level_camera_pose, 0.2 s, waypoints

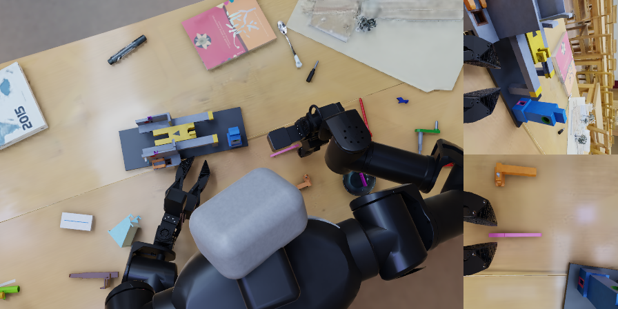R 181 1368 249, -14 99 -6, -35 1 94, 23. L -91 1360 201, 31 42 86, 94 0 -34, 28. Camera 1403, 0 99 16, 100 0 0
R545842312486599494465501594023 L477840300531542586594500466028

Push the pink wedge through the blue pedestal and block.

R545843312486599494465500594022 L477840300531542586594500466030
